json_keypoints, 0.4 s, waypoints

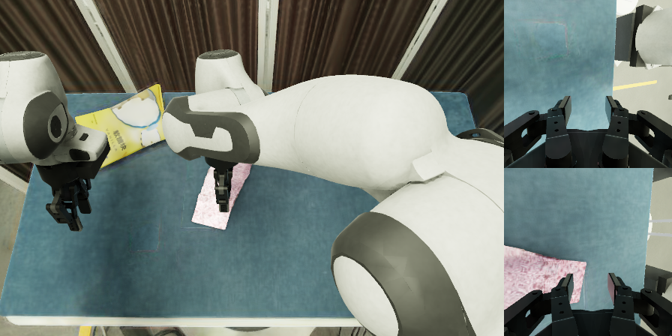R 383 83 101, -50 -2 -87, -87 -4 50, 42. L 307 365 169, -50 -2 -87, -87 -4 50, 42. Camera 121 0 901, 39 3 -92, 6 -100 -1
{"right": {"points": [442.9, 85.1, 205.3, 410.1, 84.4, 85.8, 356.2, 81.7, 116.7]}, "left": {"points": [366.9, 367.5, 273.0, 280.4, 363.4, 184.4, 334.1, 366.1, 153.5]}}

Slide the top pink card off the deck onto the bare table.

{"right": {"points": [447.9, 105.8, 192.3, 414.9, 104.7, 72.8, 361.2, 102.1, 103.8]}, "left": {"points": [367.8, 368.0, 271.9, 280.6, 363.6, 183.9, 334.4, 366.4, 152.6]}}
